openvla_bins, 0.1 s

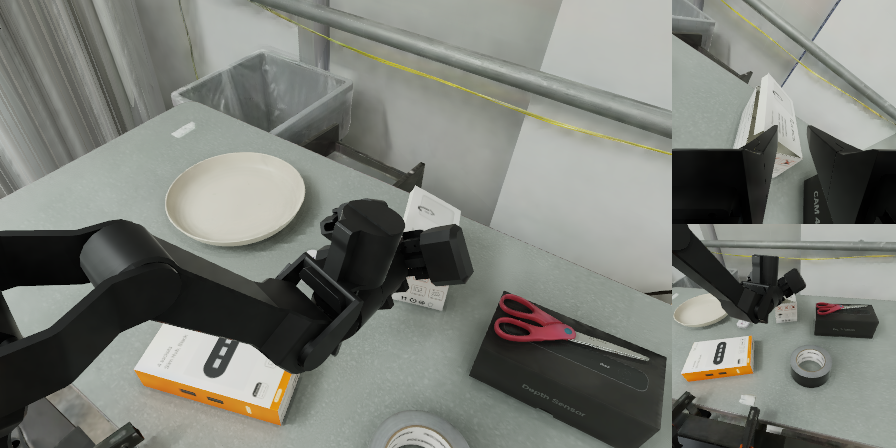R 97 24 595, 51 -32 80, 80 -16 -58, 27. Camera 581, 0 -72 -70

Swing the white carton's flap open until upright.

127 129 129 127 131 122 78
